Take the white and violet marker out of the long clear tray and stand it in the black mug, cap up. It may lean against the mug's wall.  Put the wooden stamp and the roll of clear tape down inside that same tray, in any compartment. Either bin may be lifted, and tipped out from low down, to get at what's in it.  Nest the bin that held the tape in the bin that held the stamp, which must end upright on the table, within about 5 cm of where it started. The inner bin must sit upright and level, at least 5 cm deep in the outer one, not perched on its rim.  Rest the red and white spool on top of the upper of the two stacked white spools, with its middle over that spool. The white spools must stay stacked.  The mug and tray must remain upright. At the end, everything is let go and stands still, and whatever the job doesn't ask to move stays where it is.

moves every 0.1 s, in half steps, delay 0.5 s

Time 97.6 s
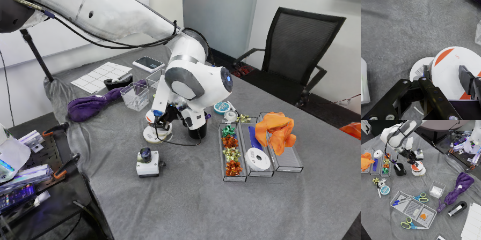C543 R466628393433567532519475595045e412517370

R500526500502494496490
R500526500502494498490
R500522500502494498490
R500516500502494496490
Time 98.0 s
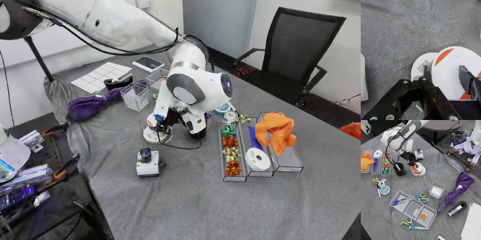C543 R467632394433568531519475595045e413520370

R500510500502494496490
R500506500502494496490
R498506500502494496490
R498506500502494498490
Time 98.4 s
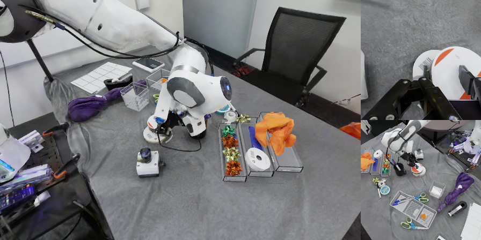C543 R467635394433568531519475595045e414521370

R498506500
R496504500
R498504500
hold
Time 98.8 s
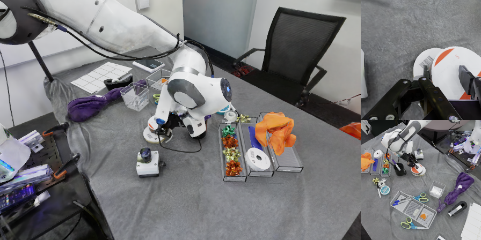C543 R467635394433568531518475595045e414522370

hold
hold
R500500496
hold
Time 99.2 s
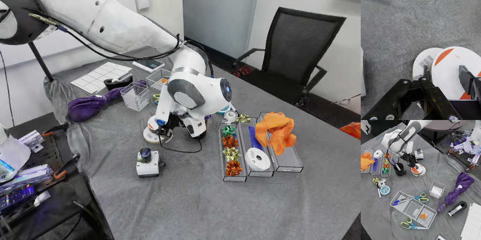C543 R467636394433568530516474595045e414522371

hold
hold
hold
hold
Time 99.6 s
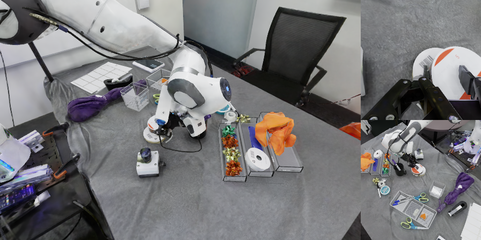C543 R467636394433568529516474595045e414522371

R500498500500500500514
R500498500500500500507
R500498500500500500507
hold
hold
